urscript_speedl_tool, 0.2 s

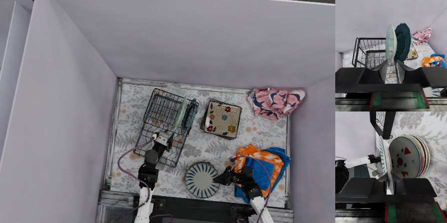R 274 1399 -184, -86 46 22, 49 86 11, 12. L 7 1157 67, 48 27 84, 88 -17 -44, 32. Camera 1533, 0 99 15, 100 0 0

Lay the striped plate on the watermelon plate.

speedl(in_tool([0.000, 0.000, 0.000, 0.00, 0.00, 0.00]), a=5) # right
rq_move(255) # right
speedl(in_tool([0.003, -0.005, -0.003, 0.03, 0.00, -0.01]), a=5) # left
rq_move(171) # left
